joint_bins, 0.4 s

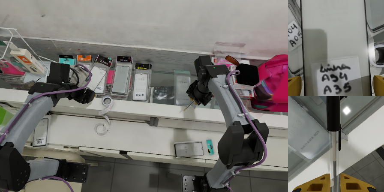R joints 11 113 94 -73 0 53, 357 -237 99, -3 -1 -100, -66 -75 3, 6. L joints -3 86 60 -39 11 19, 348 264 115, 42 -21 -88, -42 -91 2, 75. Camera 54 -26 879, 36 2 -93, 10 -99 1

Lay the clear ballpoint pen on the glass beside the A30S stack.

145 158 167 119 128 106 0 128 128 129 127 128 128 187
